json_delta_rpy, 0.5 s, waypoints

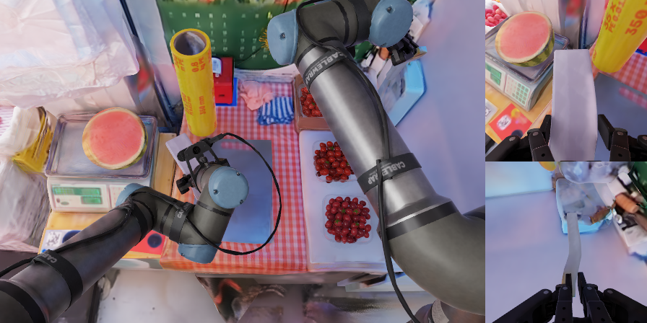R 660 -416 557, 9 -79 -60, 99 -1 16, 12. L 470 96 288, 49 31 -82, 53 -85 0, 64. Camera 93 -6 1147, 43 -3 -90, 0 -100 3

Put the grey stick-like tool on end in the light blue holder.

{"right": {"position": {"x": 30.6, "y": -70.5, "z": -1.2}, "rotation": {"roll": -3.0, "pitch": 0.3, "yaw": 0.0}, "grip": 0.00}, "left": {"position": {"x": -12.0, "y": -108.5, "z": -63.3}, "rotation": {"roll": 0.0, "pitch": 0.0, "yaw": 3.0}, "grip": 0.28}}
